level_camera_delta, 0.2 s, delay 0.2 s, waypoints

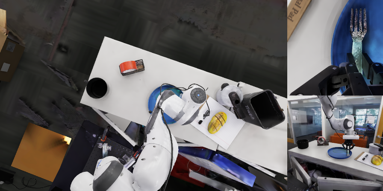R 236 983 -6, 3 99 -11, -100 4 3, 17. Camera 1003, 0 100 4, 100 0 0

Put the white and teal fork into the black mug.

R446372509517464513483
